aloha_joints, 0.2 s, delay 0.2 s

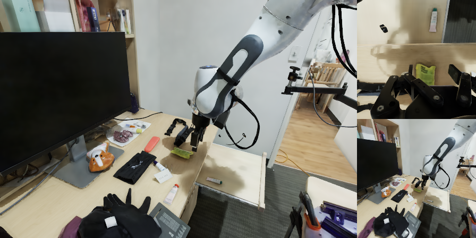R joints -33 36 10 -118 -15 155 -21, 552 -216 79, 3 -2 -100, -19 98 -3, 77. Camera 267 386 550, 48 -74 -46, -82 -57 5
[-0.567, 0.620, 0.181, -2.058, -0.263, 2.709, -0.360, 0.88]

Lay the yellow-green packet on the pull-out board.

[-0.530, 0.712, 0.199, -1.863, -0.235, 2.570, -0.343, 0.88]
